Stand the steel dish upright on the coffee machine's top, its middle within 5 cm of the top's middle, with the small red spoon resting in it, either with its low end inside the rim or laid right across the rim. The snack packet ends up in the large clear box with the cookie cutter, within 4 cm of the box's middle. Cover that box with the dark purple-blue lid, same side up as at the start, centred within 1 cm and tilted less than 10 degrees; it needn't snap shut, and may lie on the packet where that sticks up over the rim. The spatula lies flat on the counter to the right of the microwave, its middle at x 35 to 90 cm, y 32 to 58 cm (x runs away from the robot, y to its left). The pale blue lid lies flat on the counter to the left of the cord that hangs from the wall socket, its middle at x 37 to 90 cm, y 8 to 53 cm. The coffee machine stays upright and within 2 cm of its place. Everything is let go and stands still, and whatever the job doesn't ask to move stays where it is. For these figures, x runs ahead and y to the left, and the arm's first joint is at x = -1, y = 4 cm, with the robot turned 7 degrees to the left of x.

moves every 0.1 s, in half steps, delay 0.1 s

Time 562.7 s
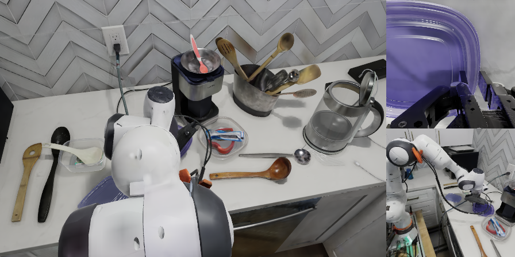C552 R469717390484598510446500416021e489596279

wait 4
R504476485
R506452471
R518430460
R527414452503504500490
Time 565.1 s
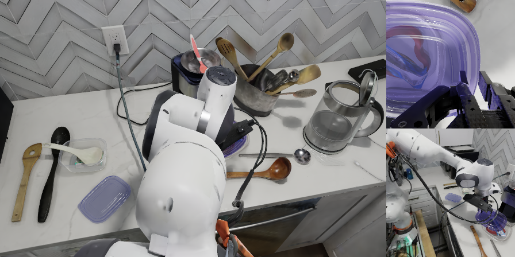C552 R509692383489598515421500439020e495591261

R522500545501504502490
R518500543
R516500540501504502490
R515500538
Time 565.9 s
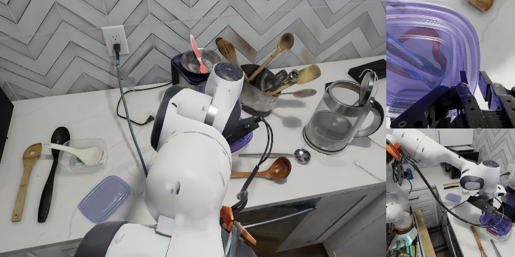C552 R515693388490598515419500442020e496592266

R500498524
R500498524
R502498523
R501498522
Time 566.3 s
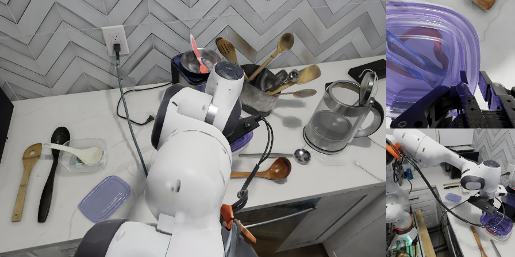C552 R515692389490598515419501442020e497592267

R499500516
R497500510
R495500503
R496498501
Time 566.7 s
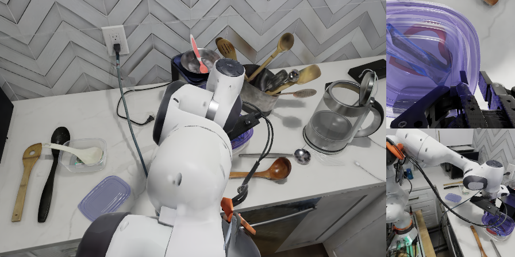C552 R516692391490598515418500442020e497593269

R496498498
R498498497
R499498496
R499498496
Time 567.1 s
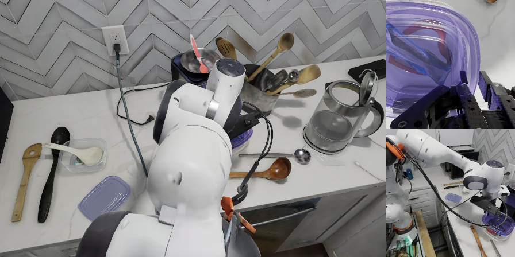C552 R515692392489598515418500442020e497593269

R499498496
R498498497
R498498497
R499498496
R499498496
R499500496
R499500496
R499500496
R499502496
R499502496
R499502496
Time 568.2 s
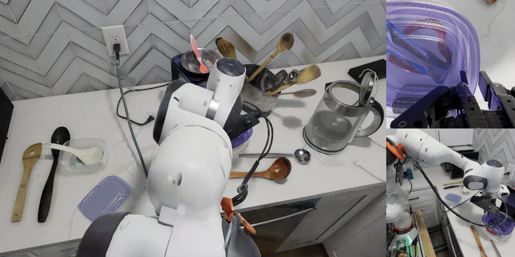C552 R515692391489598515419500442020e497593269

hold
hold
hold
hold
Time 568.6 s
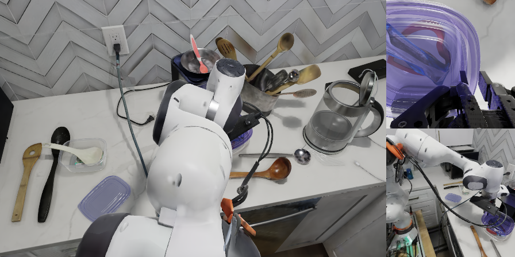C552 R515692391489598515419500442020e497593269

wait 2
R500510507500506500490
R500518510500510500490
R500524514500512500490
R502524516502512499490
R501526519502510499490
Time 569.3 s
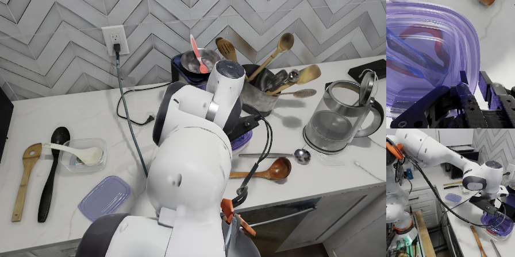C552 R515693390489598515418499443020e497593269

R503526518502508499490
R503528518502506499490
R503528518502506499490
R502526516502506499490
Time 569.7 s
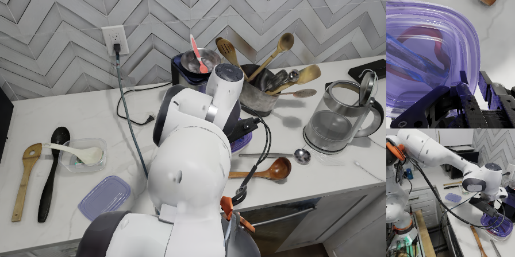C552 R515696391489598515417499445020e497593270

R502520516502506499490
R500514517
R500510517
R502508516
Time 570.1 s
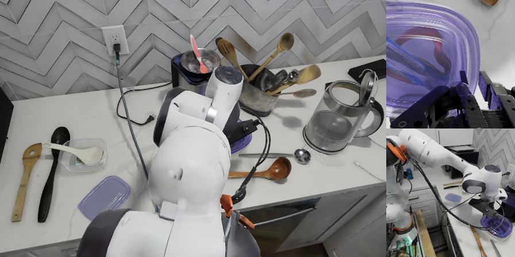C552 R515698391489598515416499445020e497593271

R502508516
R500508514
R501506512
R500504507
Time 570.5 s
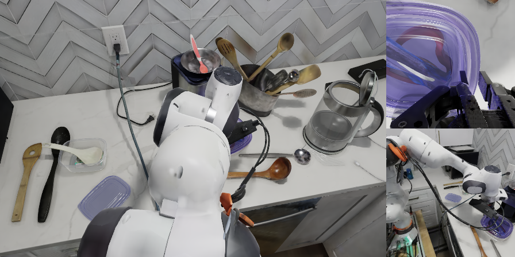C552 R515699392490598516415500447020e497593271

R500500507
R501496504
R501494504
R500496503
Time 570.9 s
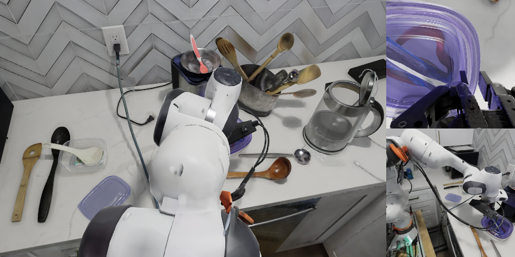C552 R515699392490598516415500447020e497594272

hold
hold
hold
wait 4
R500498497500500500518
